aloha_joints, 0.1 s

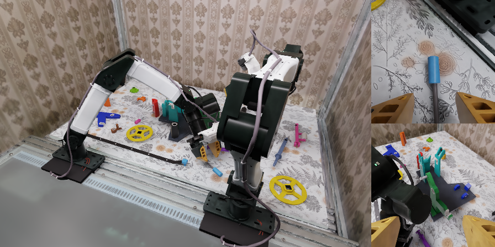R joints -9 66 62 -54 -59 -53, 267 -202 274, 41 79 -45, 89 -46 0, 63. L joints -60 127 90 -30 41 59, 157 -168 48, -42 -58 -69, -81 59 0, 41. Camera -405 -304 598, 76 31 -58, 38 -92 0
[-1.050, 2.219, 1.564, -0.528, 0.722, 1.022, 0.45, -0.161, 1.143, 1.090, -0.942, -1.024, -0.929, 0.67]

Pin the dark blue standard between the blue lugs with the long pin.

[-1.059, 2.229, 1.554, -0.479, 0.702, 1.009, 0.43, -0.161, 1.143, 1.090, -0.942, -1.024, -0.929, 0.68]
